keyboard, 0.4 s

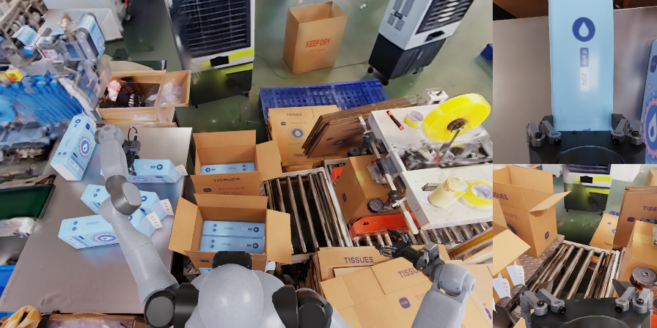R 534 1106 407, -38 58 72, 87 -3 49, 90. L -561 1152 778, 1 99 13, -2 13 -99, 78. Camera 1619, -1 82 57, 100 1 0

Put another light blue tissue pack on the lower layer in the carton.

L> d5 r21 s4 x40
